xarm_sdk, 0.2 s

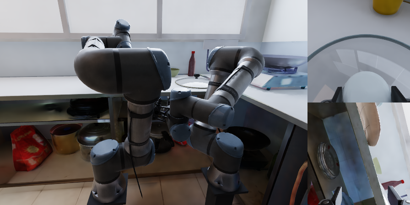R 241 -27 628, 100 -1 -1, 0 -29 96, 70. L 470 302 788, 53 35 -77, 56 -83 0, 73. Camera -554 122 935, 93 -9 -35, -10 -100 0
right.set_servo_cartesian([240.9, -27.5, 627.8, 90.4, -17.0, 89.5])
right.set_gripper_position(679)
left.set_servo_cartesian([469.6, 302.4, 787.6, 179.8, -39.5, 34.1])
left.set_gripper_position(713)

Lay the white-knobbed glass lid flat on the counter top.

right.set_servo_cartesian([251.4, -35.4, 613.4, 93.2, -19.0, 86.0])
right.set_gripper_position(680)
left.set_servo_cartesian([486.3, 322.1, 784.5, 180.3, -39.8, 35.8])
left.set_gripper_position(320)
